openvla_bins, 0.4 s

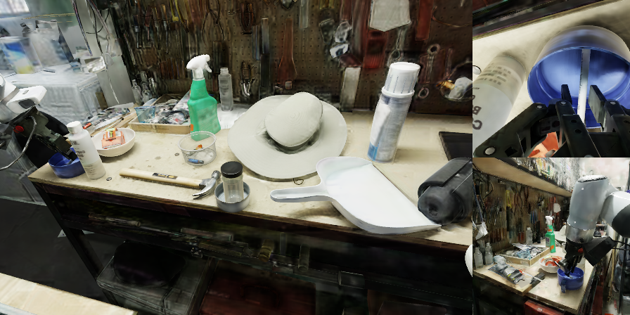R -497 -6 790, 38 65 65, -79 -13 60, 26. Camera 453, -6 -83 -56

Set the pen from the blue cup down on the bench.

129 129 129 129 128 128 75
